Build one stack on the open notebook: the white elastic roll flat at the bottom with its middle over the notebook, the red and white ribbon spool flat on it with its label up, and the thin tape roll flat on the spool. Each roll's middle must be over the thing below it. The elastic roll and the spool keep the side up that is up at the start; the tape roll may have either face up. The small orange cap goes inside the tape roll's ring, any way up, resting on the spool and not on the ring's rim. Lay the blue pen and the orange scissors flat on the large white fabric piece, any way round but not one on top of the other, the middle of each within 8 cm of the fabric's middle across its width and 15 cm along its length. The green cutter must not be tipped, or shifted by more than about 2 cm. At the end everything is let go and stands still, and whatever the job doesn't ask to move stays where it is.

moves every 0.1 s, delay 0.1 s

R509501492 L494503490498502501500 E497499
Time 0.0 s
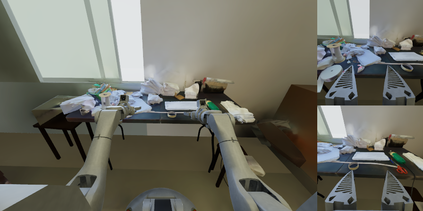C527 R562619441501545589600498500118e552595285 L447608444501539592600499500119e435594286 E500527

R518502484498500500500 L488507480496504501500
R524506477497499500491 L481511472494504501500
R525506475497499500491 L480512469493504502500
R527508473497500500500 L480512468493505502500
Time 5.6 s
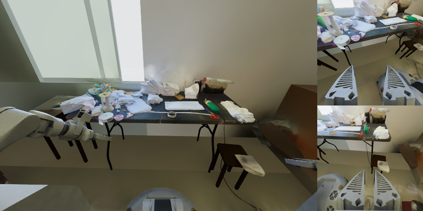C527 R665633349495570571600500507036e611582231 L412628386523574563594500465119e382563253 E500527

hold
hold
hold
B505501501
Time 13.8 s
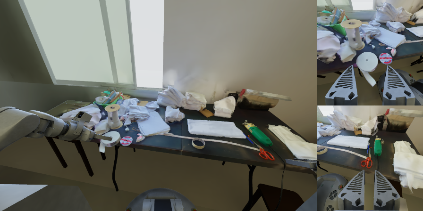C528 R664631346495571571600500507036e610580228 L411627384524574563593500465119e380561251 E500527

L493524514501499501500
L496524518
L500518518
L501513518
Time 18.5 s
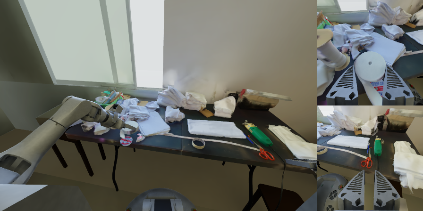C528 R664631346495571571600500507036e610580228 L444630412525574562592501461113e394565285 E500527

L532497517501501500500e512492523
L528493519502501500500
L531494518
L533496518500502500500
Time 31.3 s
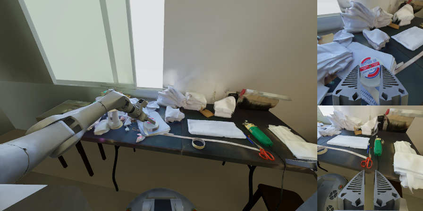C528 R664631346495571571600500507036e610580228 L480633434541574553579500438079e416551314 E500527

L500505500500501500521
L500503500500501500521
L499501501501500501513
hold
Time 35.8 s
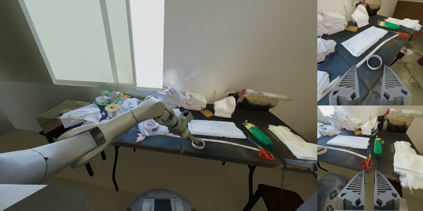C528 R664631346495571571600500507036e610580228 L549632389555575538556501417098e433560316 E500527

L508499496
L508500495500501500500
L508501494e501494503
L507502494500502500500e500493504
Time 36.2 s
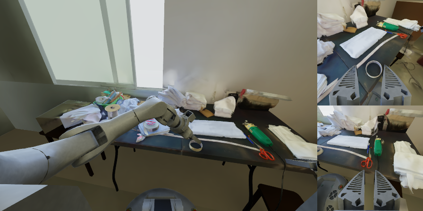C528 R664631346495571571600500507036e610580228 L551631387555575537555501417098e434559317 E500527

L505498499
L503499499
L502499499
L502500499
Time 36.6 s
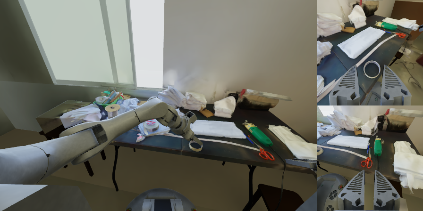C528 R664631346495571571600500507036e610580228 L553632386556574537554501416098e434558317 E500527

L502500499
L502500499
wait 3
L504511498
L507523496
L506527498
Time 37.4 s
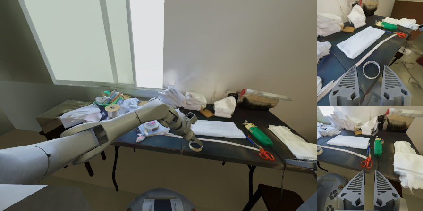C528 R664631346495571571600500507036e610580228 L554634386556574537554501416098e435558317 E500527

L505526501
L504520502
L503516501
L502509501500500499495
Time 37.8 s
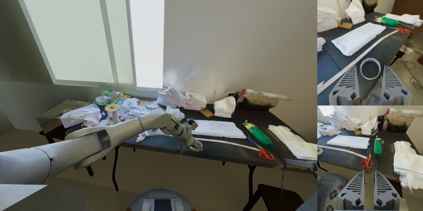C528 R664631346495571571600500507036e610580228 L556644386556574537554501416098e438561316 E500527

L500504500500500500495
L499501500500500500494
L499502500500500500494
L499502500500500501494
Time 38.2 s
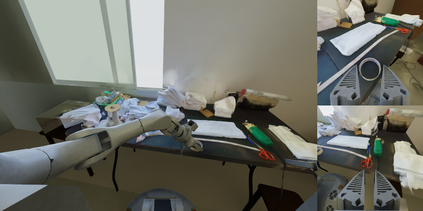C528 R664631346495571571600500507036e610580228 L557645386556574537554501416090e438561316 E500527

L499501500500500501494
L499501500500500500494
L499500501500500500494
L499500501500500500494
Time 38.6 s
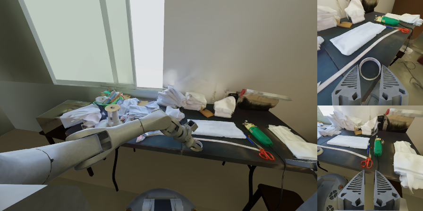C528 R664631346495571571600500507036e610580228 L556645386556574537554501416082e438561316 E500527

L500500500500500500495
L500500500500500500495
L500492500500500500507
L500485500
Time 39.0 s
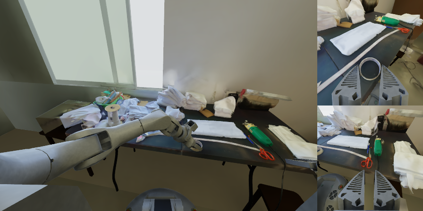C528 R664631346495571571600500507036e610580228 L556645386556574537554501416081e438561316 E500527

L501476500
L501471500
L501473500
L501478499
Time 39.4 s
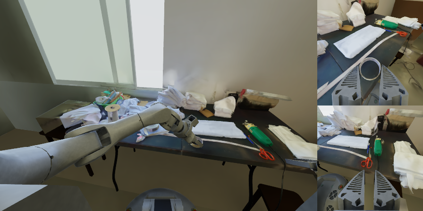C528 R664631346495571571600500507036e610580228 L556636387556574537554501416081e437559317 E500527

L501487499
L501494499
L501498498
L502498498
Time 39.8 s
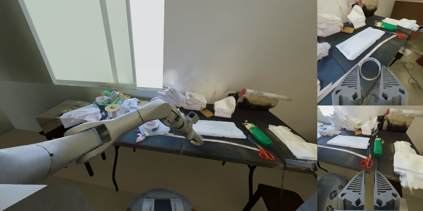C528 R664631346495571571600500507036e610580228 L556632387556574537554501416081e437558318 E500527

L501498499
L501498499
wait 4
L493492505
L486484510500499500500
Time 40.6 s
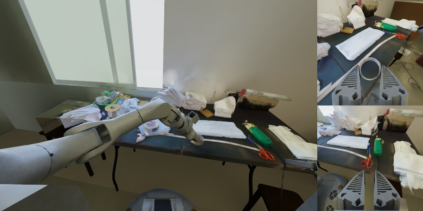C528 R664631346495571571600500507036e610580228 L556631387556574537554501416081e436557318 E500527

L477481516500497500500
L473483517500497500500
L471486518500497501500
L470491519500497501500e482484502
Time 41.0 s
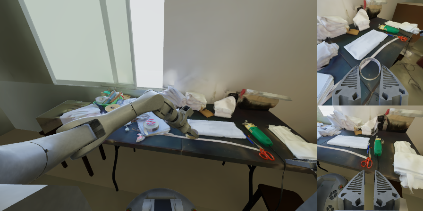C528 R664631346495571571600500507036e610580228 L547624392555574538557500418081e431554318 E500527

L469496520500497500500e481485501
L467496524501496500500
L479498515
L480499515500497500500
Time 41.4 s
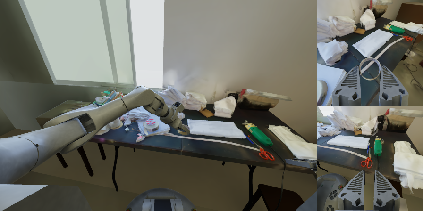C528 R664631346495571571600500507036e610580228 L536622399553575540560501420081e424549319 E500527

L474500519500497500500
L467500524501496500500
L478500516501497500500
L478501515501497500500e490490499
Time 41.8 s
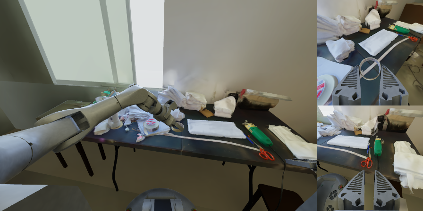C528 R664631346495571571600500507036e610580228 L527622405552574542563500422081e420547318 E500527

L473500520500497500500e489488499
L465498526501496500500
L478498517501497500500
L478500515501497500500
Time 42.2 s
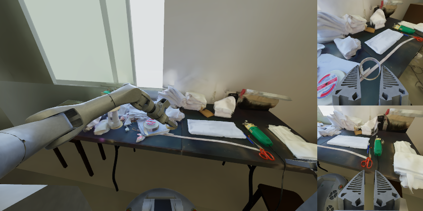C528 R664631346495571571600500507036e610580228 L517622411550574544566500424081e416544317 E500527

L473499519500497500500
L466500524500496501500
L478500516
L478500516501497500500
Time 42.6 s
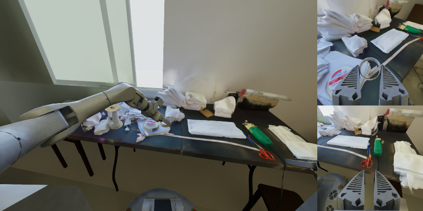C528 R664631346495571571600500507036e610580228 L507622417548575546568500427081e414542317 E500527

L472501519501497500500
L466501523501496500500
L479500515
L478500515501497501500
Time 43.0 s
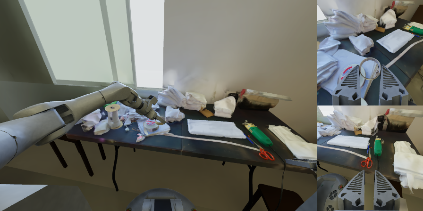C528 R664631346495571571600500507036e610580228 L498622423547574548571500430081e412540317 E500527

L472501519500497501500
L467500522500497500500
L478498516
L481502513501498501500
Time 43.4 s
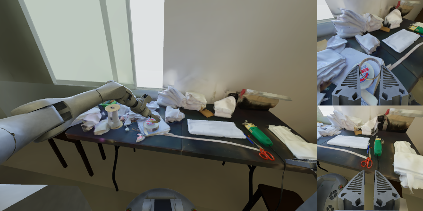C528 R664631346495571571600500507036e610580228 L488622429546574549573500432081e412537317 E500527

L481506513501497501500
L482507512
L487506509
L493508506
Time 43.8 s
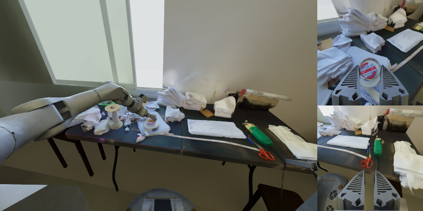C528 R664631346495571571600500507036e610580228 L482624433544574551575500434081e412537317 E500527

L497509503
L499510501
L499510500
L499509500
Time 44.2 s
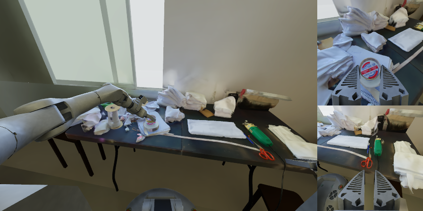C528 R664631346495571571600500507036e610580228 L481627434544574551575501434081e413537318 E500527

L499508500
L498508500e502508499
L498508500
L499510498
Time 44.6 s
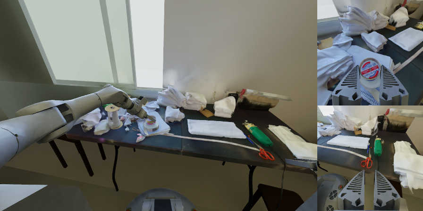C528 R664631346495571571600500507036e610580228 L481628435544574551575501434081e414539317 E500527

L499507499499499500518
L499503500500500500518
L498502500500500500511
L498502500
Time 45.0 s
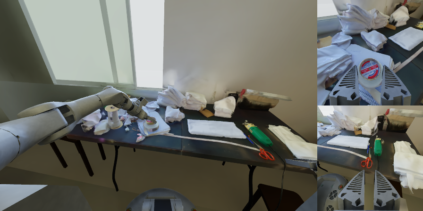C528 R664631346495571571600500507036e610580228 L481630434544574551576500434097e414540317 E500527

L498502500
L499501501
hold
hold
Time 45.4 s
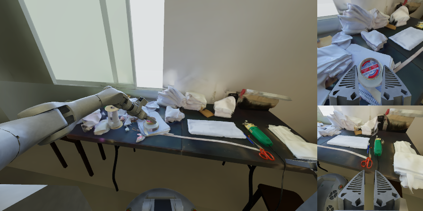C528 R664631346495571571600500507036e610580228 L481630435544574551576500435097e414540317 E500527

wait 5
R499501510 L498488498
R498503521 L496476496
R499502529 L486473491
R501500531 L477478486
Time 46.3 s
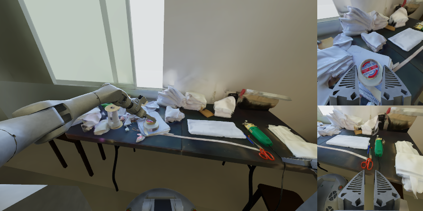C528 R663632351495571570600500507036e610581232 L480625433544574551575501434097e411539316 E500527

R501499526 L476485487
R501498523500501500500 L474493484
R501499522 L470495481
R501499523 L466497479
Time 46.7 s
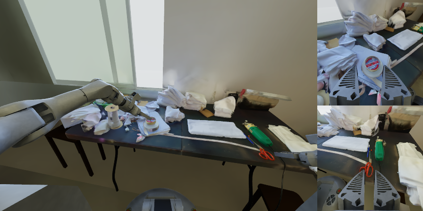C528 R662634360495571570600500507036e611580240 L470618428544574551575501434097e402536310 E500527

R501498516 L477499486
R501497514501500500505 L478499486
R500500514500500500505 L478496484
R500499514 L477496486
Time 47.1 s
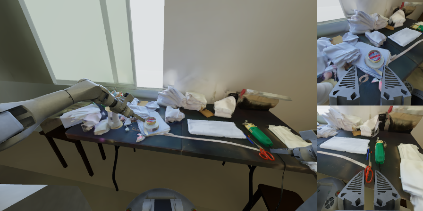C528 R662634366495572570600500507039e612580245 L460618422544574551576501434097e394535304 E500527

R501497512 L482497489
R501498509 L488498491
R501498506 L490498493
R501498503 L492497493
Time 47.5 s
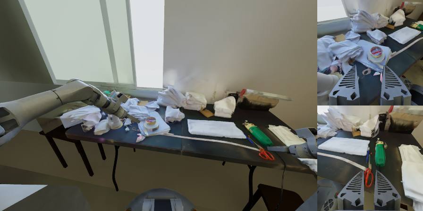C528 R662634370495572570600500507040e612580248 L453617418543574551576501435097e389534298 E500527

R501499502 L493497494
L495498495e496503494
L496498496e497504495
L495503493
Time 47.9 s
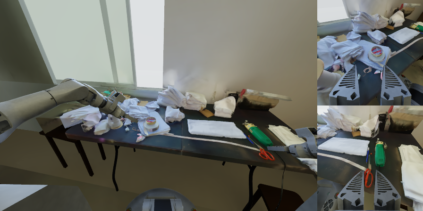C528 R662634370495572570600500507040e612580249 L450615417544574552576501435097e387534296 E500527

L494501494
L495499496
L498499498
hold
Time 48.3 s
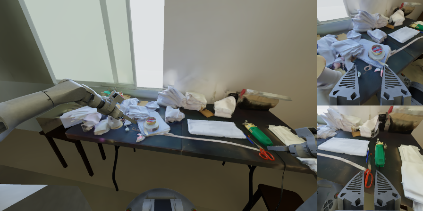C528 R662634370495571570600500507040e612580249 L448616415543574551576501435097e386534294 E500527

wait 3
R499503508
R499506517
R500504522501500500496
R501502523
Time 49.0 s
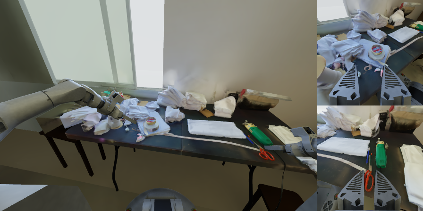C528 R661637374495572570600501507039e612580252 L448616415544574551576501435097e386534294 E500527

R501507522501501500494
R502512522
R501516517
R502517513
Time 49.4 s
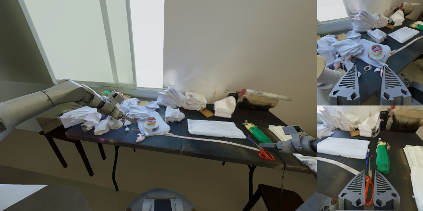C528 R661641383495571570600501507033e611580260 L448616415544574551576501435097e386534294 E500527

R501513507
R501507504
R501505502
R501505501
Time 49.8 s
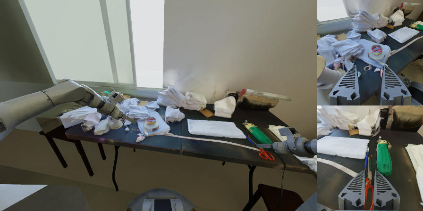C528 R661646386495571570600501506033e609581263 L448616415544574551576501435097e386534294 E500527

R500503501500500500495
R500502500500500500495
R500501499500500500490
R500501499500500500490
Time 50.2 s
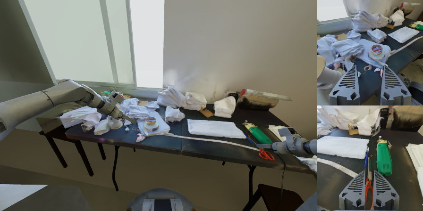C528 R661646386495571571600501506026e609581264 L448616415544574551576500435097e386534294 E500527

R501501499499500500490
R501501499499500500491
R500501499500500500492
R499501499500500500493
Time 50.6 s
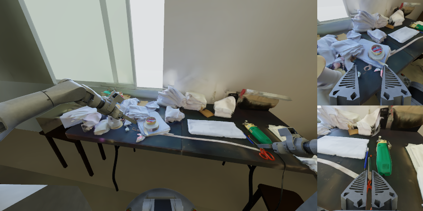C528 R661647386495571571600501506014e609581264 L448616415544574551576500435097e386534294 E500527

R500501499500500500495
R501501499500500500495
R501493499500500500505
R500485499
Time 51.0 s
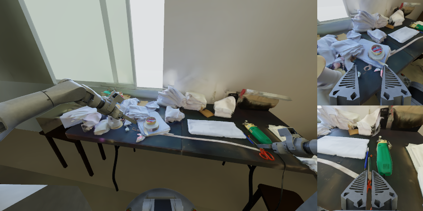C528 R661646386495571571600501506014e609581264 L448616415544574551576500435097e386534294 E500527

R500477500
R498473500
R498474500
R498479500
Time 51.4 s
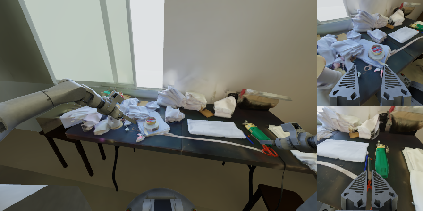C528 R662637386496571571600500506014e611579263 L448616415544574551576500435097e386534294 E500527

R498489500
R498496500
R498499500
R498499500
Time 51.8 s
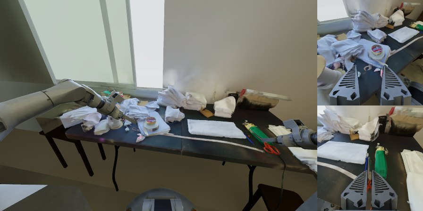C528 R662634386496571570600500506014e612578263 L448616415544574551576500435097e386534294 E500527

R497499501
R497499501
hold
hold
hold
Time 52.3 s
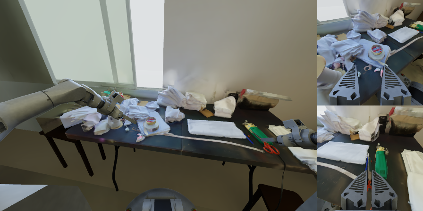C528 R661633386495571571600501506014e612578263 L448616415544574551576500435097e386534294 E500527

hold
R489496509
R479493518
R472492525
R472492527
R471493528
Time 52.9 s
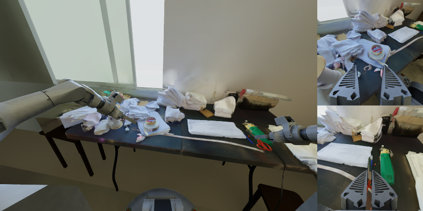C528 R653632392495571570600501506014e610579266 L448616415544574551576500435097e386534294 E500527

R481494520
R482496519
R477499523
R472498527
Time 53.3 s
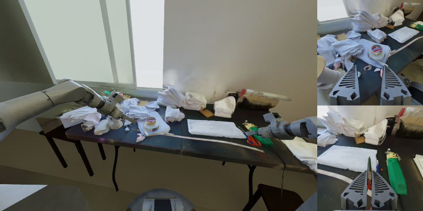C528 R644632399494571570600501507014e606580271 L448616415544574551576500435097e386534294 E500527

R483496520
R483497519
R479499523
R473498527
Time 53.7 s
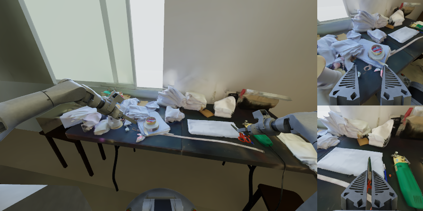C528 R634633407494571570600501507014e602582277 L448616415544574551576500435097e386534294 E500527

R483496520
R483498519
R479500522
R473499526
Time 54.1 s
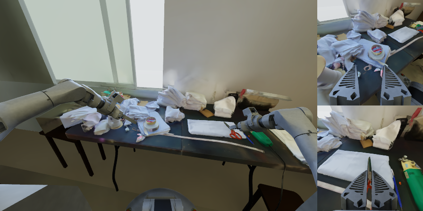C528 R625633415494571570600501507014e597582283 L448616415544574551576500435097e386534294 E500527

R483497519
R483497520
R479500523
R473498526
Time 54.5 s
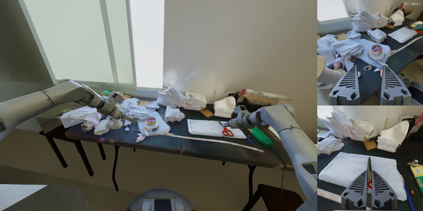C528 R616634423494571570600501507014e591582289 L448616415544574551576500435097e386534294 E500527

R482497519
R486501516
R488507515
R487506516
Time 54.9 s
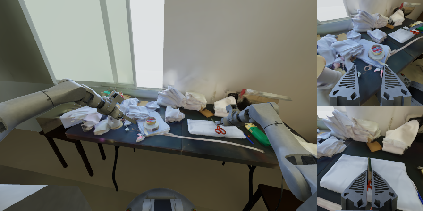C528 R608636429494571570600502506014e585581294 L448616415544574551576500435097e386534294 E500527

R491502513
R497503508
R501506505
R502507503
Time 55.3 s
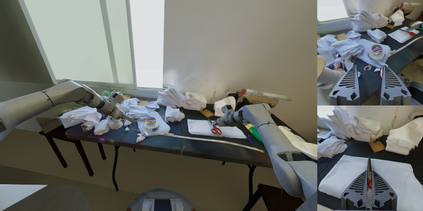C528 R604639432494571570600502507014e582581296 L448616415544574551576500435097e386534294 E500527

R502507502
R502507502e503499500
R502506501
R504504501
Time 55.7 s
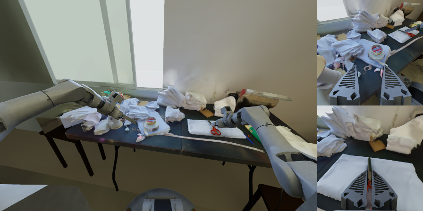C528 R604641433494571570600502507014e582581296 L448616415544574551576500435097e386534294 E500527

R503506501
R501506501
R500503501500500499516
R500501501500500499516
